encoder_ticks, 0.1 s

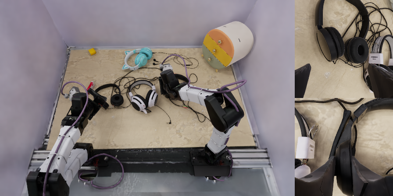R joints 33 103 60 -2 15 14, 390 -91 58, 70 15 -70, 22 -97 1, 24. L joints -4 45 25 -19 -3 -52, 261 266 111, 77 -1 -64, 48 -65 58, 90. Camera -161 15 954, 48 0 -88, -1 -100 0
2427,3220,2726,2028,2219,2203,24,2005,2563,2334,1835,2014,1460,90

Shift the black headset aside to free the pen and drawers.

2430,3228,2731,2043,2226,2209,58,2005,2563,2334,1835,2014,1460,90
